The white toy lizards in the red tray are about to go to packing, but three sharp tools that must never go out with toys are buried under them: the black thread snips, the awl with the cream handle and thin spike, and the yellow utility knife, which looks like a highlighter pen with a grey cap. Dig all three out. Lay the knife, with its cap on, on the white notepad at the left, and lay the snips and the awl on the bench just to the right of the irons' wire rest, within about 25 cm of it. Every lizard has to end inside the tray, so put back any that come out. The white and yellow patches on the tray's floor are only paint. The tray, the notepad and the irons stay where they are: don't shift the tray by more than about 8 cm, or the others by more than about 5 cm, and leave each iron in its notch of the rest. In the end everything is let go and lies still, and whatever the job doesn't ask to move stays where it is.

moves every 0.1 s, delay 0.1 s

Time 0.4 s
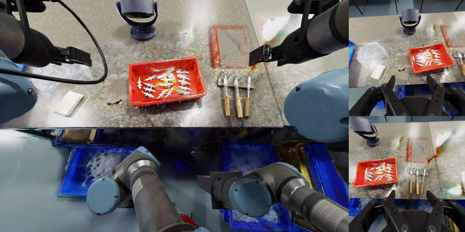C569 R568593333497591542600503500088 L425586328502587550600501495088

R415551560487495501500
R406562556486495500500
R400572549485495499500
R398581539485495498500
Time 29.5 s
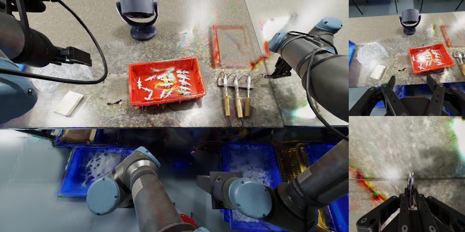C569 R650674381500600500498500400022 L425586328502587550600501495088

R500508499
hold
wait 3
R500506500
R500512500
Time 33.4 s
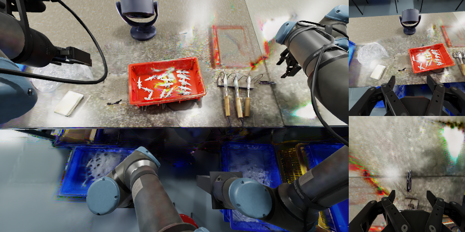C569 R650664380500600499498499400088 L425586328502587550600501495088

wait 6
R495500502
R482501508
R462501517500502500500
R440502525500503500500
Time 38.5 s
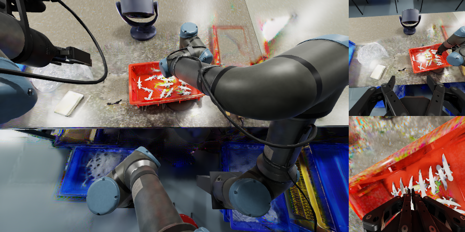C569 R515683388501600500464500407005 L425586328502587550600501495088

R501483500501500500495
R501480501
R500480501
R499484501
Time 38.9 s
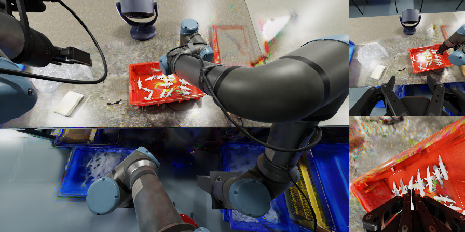C569 R515679388501600500464500407005 L425586328502587550600501495088

R499490501
R500496501
R500497501
R500497501
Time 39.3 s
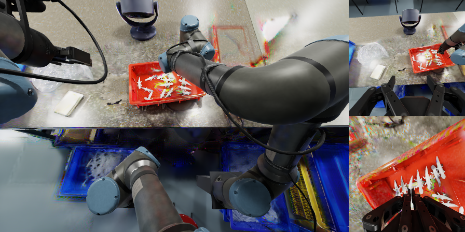C569 R515676388501600500464500407005 L425586328502587550600501495088

R500498501
hold
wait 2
R499501506501497506495
R498502512503495512495
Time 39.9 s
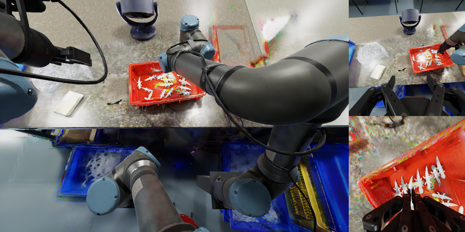C569 R514675389500600500464500407005 L425586328502587550600501495088

R499503512503494513495
R500506511503495513495
R500507512504494514495
R500507511503495512495
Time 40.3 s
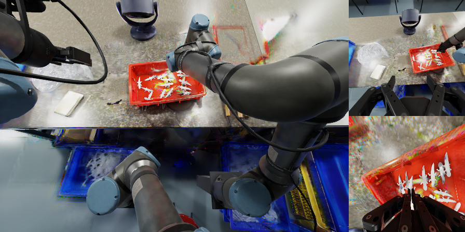C569 R514675394484599505471500404005 L425586328502587550600501495088

R499510509503495510495
R499513508502496509495
R500513508502496509495
R501514503501498505495
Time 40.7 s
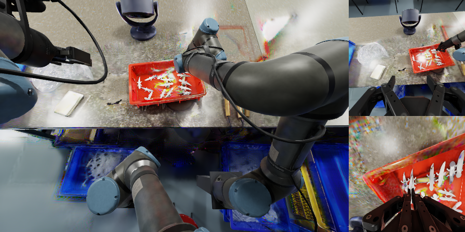C569 R513678398470595508476500403005 L425586328502587550600501495088

R501515500
R500512499500500500524
R500508499499500500524
R500503499499500500524
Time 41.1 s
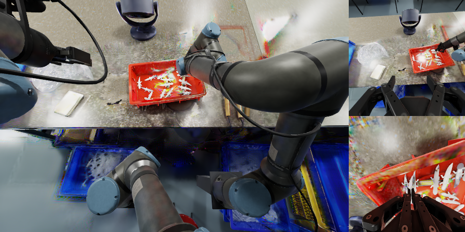C569 R513681398467594508478501403010 L425586328502587550600501495088

R500501499499500500514
R501495499
R501490499
R500484500
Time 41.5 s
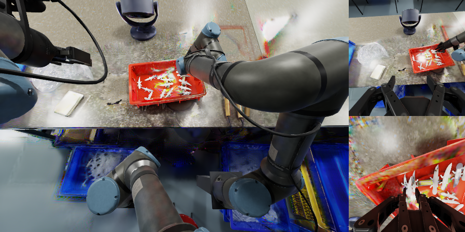C569 R513680398467594508478500403029 L425586328502587550600501495088

R500488500
R500494495499500496500
R501500490498500492500
R500500487498500490500
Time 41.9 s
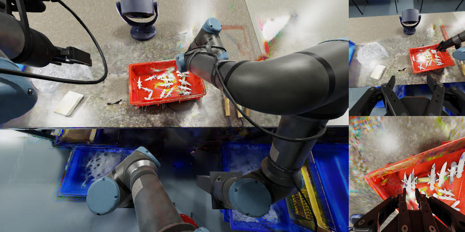C569 R513676397469595507478500403029 L425586328502587550600501495088

R500501487498500492500
R500501488498500493500
R500501489498500493500
R500501490498500493500
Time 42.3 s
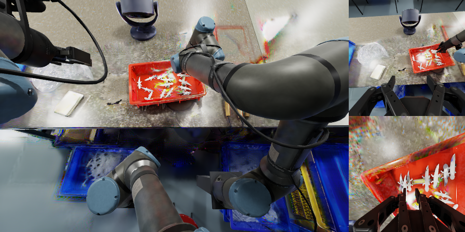C569 R514676393479598505478500403029 L425586328502587550600501495088

R500501491498500494500
R501501492498500495500
R500501493499500495500
R499500495499500496500
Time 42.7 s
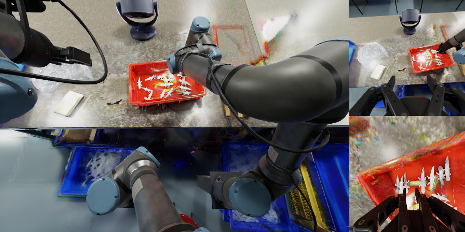C569 R514676391486599503478500403029 L425586328502587550600501495088

R499500495499500497500
R500501495499500497500
R500501495499500497500
R500501495499500497500
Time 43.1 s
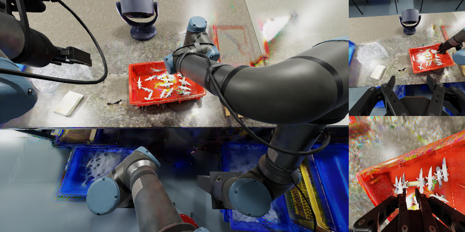C569 R514676389491600502478500403029 L425586328502587550600501495088

R500501495499501497500
R499500496
R500501496499500498500
R500501496499500498500
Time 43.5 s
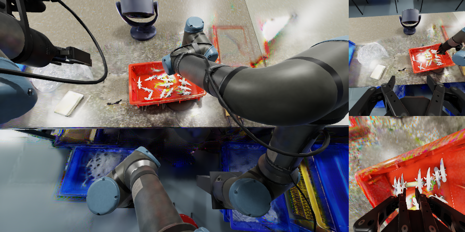C569 R514676388494600502477500403029 L425586328502587550600501495088

R500501496499500497500
R499501497
R500500496499500498500
R500500497499500498500
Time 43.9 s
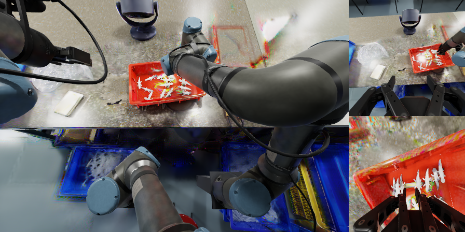C569 R514676387497600501477500403029 L425586328502587550600501495088

R500500496499500497500
R499500497
R499501496499500498500
R500501497500479499500
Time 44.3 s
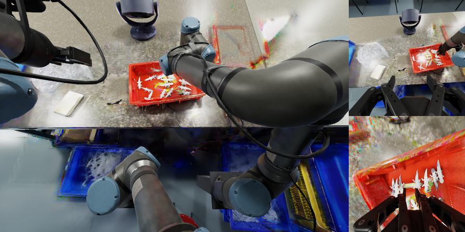C569 R514676386499600500477500403029 L425586328502587550600501495088

R500501498500459499500
R500501499500443500500
R500501499500444500500
R500502499500444500504
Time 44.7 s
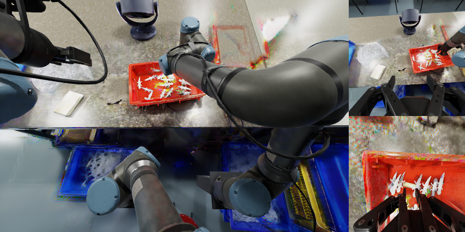C569 R514676385500600500517500401029 L425586328502587550600501495088

R500502500500445499500
R500502499499445499506
R501503500499445499500
R500503499499443500500
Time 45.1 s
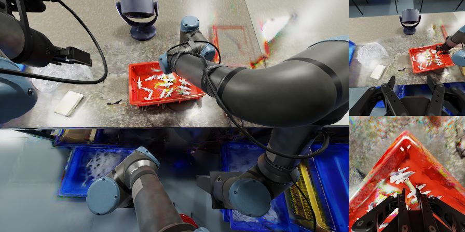C569 R514676386500600501582500443034 L425586328502587550600501495088

R500503499500444500500
R500502499500464500500
R501503499500485500500
R500502499
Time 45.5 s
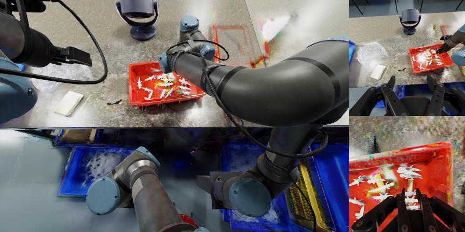C569 R514676386500600501600500497035 L425586328502587550600501495088

R500502499
R500502499
R500502499
R500502499
R501502499
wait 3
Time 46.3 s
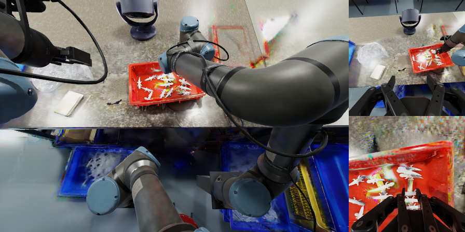C569 R514676385500600500600500497035 L425586328502587550600501495088

hold
R500506502
R501512503500501500500
R501516504
R501513503
R500513503
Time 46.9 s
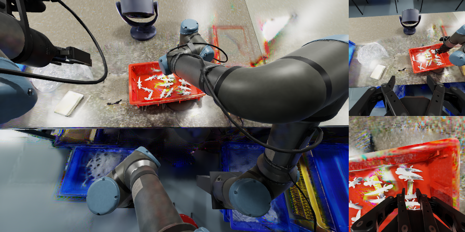C569 R514680386500600500600500496035 L425586328502587550600501495088

R500514503500501500500
R500515502
R501514501
R501510500
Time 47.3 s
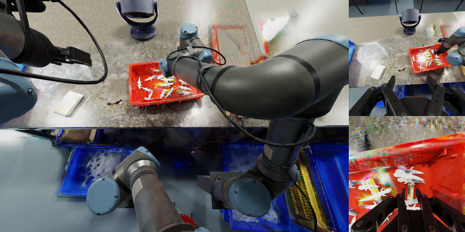C569 R514685387500600500600500495035 L425586328502587550600501495088

R500507500
R500503500
hold
R500500500500500500496
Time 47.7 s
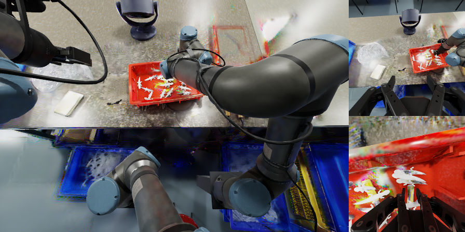C569 R514688387500600500600500495035 L425586328502587550600501495088

R500500500
R500500500500500500466
R500501500500500500469
R500501500500500500470
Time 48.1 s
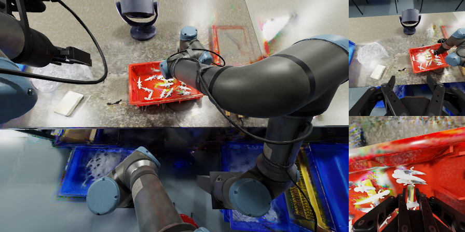C569 R514688387500600500600500495024 L425586328502587550600501495088

R500501500500500500483
R500501499499500500483
R500501499499500500483
R500496500506500499490
R500492502512500499490
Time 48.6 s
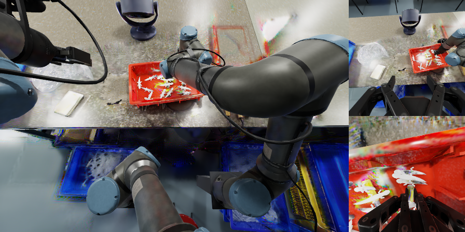C569 R514688387499600501600501495018 L425586328502587550600501495088

R500488503517500499490
R499486504517500499490
R499485503518500499490
R499485503517500499490
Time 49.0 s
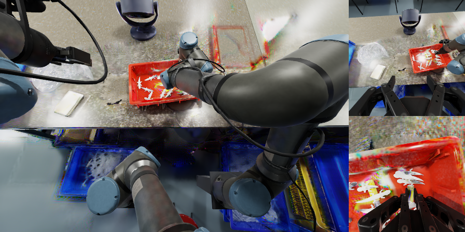C569 R514685388501598520600500495018 L425586328502587550600501495088

R499486504517500500490
R499487505516500500490
R499488505516500499490
R499488505516500499490
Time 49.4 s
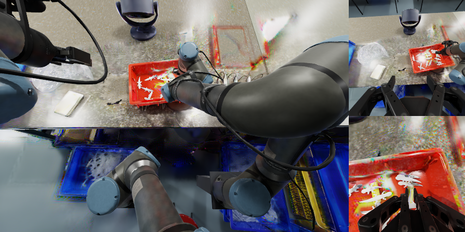C569 R515681389502593537600500495017 L425586328502587550600501495088

R499488505516500499490
R500488505516500500490
R499488506514500500490
R499488507513500500490
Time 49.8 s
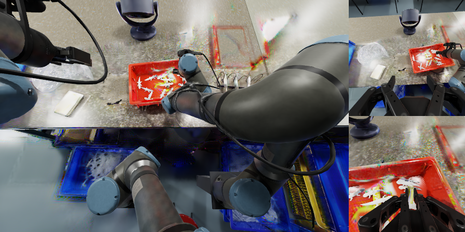C569 R515677391503582557600500495017 L425586328502587550600501495088

R499490508512500499490
R500491508512499499490
R499488505508499499490
R499485502503500500490
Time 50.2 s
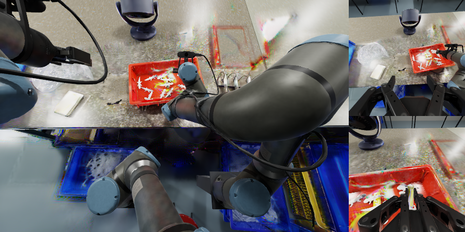C569 R515673394503573568600500495017 L425586328502587550600501495088

R499483500
R499484499494500501490
R498487498487500501490
R499488497482500501490
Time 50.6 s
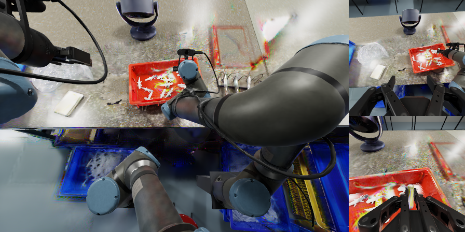C569 R515670394504573568600500495017 L425586328502587550600501495088

R499488497482500501490
R500488496482500501490
R499488496482500502490
R499488496482500502490
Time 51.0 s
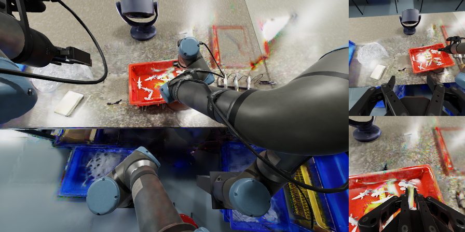C569 R515666392503589546600499495017 L425586328502587550600501495088

R499488497482500501490
R499488497482500501490
R500490496482500501490
R500494497489500501490
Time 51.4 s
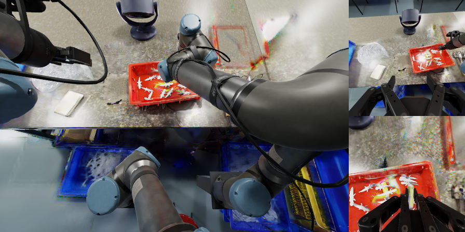C569 R514663391502596527600500495017 L425586328502587550600501495088

R500496500495500500490
hold
hold
hold
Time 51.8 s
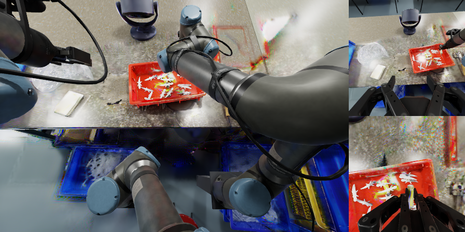C569 R514661390501599517600500495017 L425586328502587550600501495088

hold
R508499502500502500490
R529499506499509501490
R561499511498518501490
R594498512497527502490
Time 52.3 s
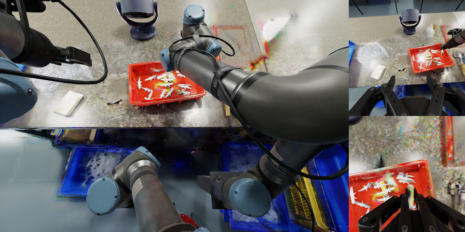C569 R520662391502599516599500489017 L425586328502587550600501495088

R620496509497534503490
R641495500497541504490
R652495488497545504490
R601496488498530502490
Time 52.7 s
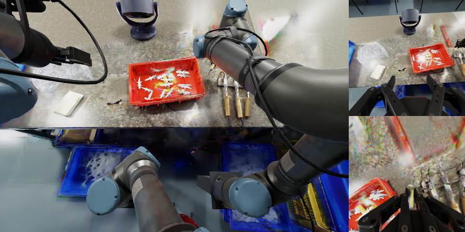C569 R564661393504599511585502448017 L425586328502587550600501495088

R601496479498530502490
R611495467497535503490
R600495470498531503490
R591495463498530503490
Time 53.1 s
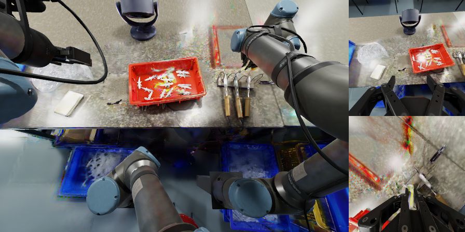C569 R606660384504600505555502417017 L425586328502587550600501495088

R591495454498531503490
R616495435497541504490
R593495441498534503490
R568496452499526502490
